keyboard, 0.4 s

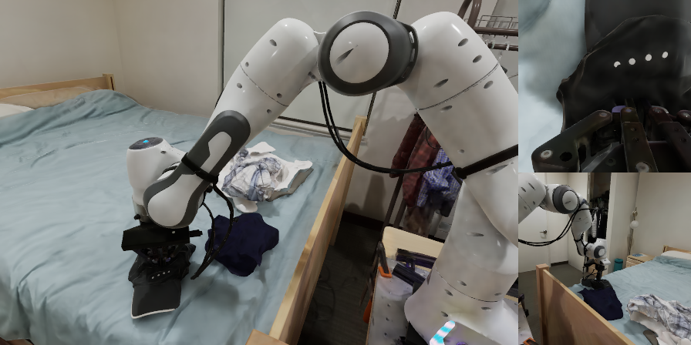R -221 561 530, -1 100 1, -97 0 -25, 9. Camera 707, 3 46 89, 100 -6 0

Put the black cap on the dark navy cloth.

> d16 r57 w11 x8
